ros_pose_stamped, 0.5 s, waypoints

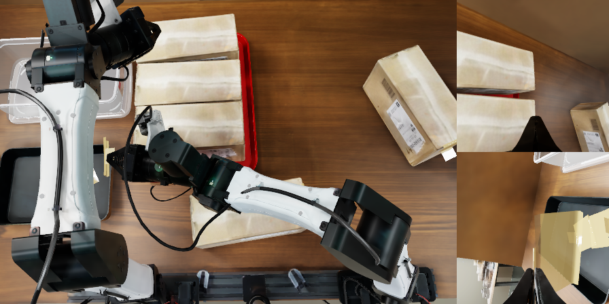R 256 298 211, 27 91 -32, 19 -38 -91, 4. L 460 198 329, 65 -48 -59, 1 -77 64, 0. Camera 34 67 920, 30 1 -95, -4 -100 -2
right_pose: {position: {x: 0.2561, y: 0.2978, z: 0.2111}, orientation: {x: -0.813, y: -0.004, z: -0.167, w: 0.558}}
right_gripper: {position: 0.0035}
left_pose: {position: {x: 0.4601, y: 0.1983, z: 0.3288}, orientation: {x: 0.883, y: 0.120, z: 0.326, w: 0.316}}
left_gripper: {position: 0.0000}

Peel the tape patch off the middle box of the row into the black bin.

right_pose: {position: {x: 0.2538, y: 0.3638, z: 0.1648}, orientation: {x: -0.821, y: -0.015, z: -0.193, w: 0.536}}
right_gripper: {position: 0.0000}
left_pose: {position: {x: 0.4676, y: 0.2154, z: 0.3888}, orientation: {x: 0.856, y: 0.080, z: 0.383, w: 0.337}}
